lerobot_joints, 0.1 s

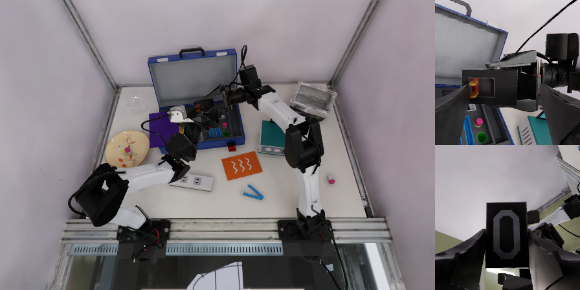R joints 24 125 108 -19 -66 93, 399 57 261, -6 97 -24, -58 -23 -78, 46. L joints -45 84 39 61 -33 -19, 362 65 283, 95 -18 24, -27 -84 47, 84. Camera -179 -3 962, 50 3 -86, 0 -100 -3
{"right_j1.pos": 23.9, "right_j2.pos": 124.8, "right_j3.pos": 107.9, "right_j4.pos": -19.2, "right_j5.pos": -65.6, "right_j6.pos": 92.9, "right_grip.pos": 54, "left_j1.pos": -45.1, "left_j2.pos": 84.1, "left_j3.pos": 39.0, "left_j4.pos": 61.2, "left_j5.pos": -32.7, "left_j6.pos": -19.4, "left_grip.pos": 100}

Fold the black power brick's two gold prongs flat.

{"right_j1.pos": 24.3, "right_j2.pos": 125.3, "right_j3.pos": 109.1, "right_j4.pos": -20.5, "right_j5.pos": -66.1, "right_j6.pos": 91.9, "right_grip.pos": 0, "left_j1.pos": -45.5, "left_j2.pos": 78.3, "left_j3.pos": 35.8, "left_j4.pos": 59.0, "left_j5.pos": -30.0, "left_j6.pos": -20.4, "left_grip.pos": 100}
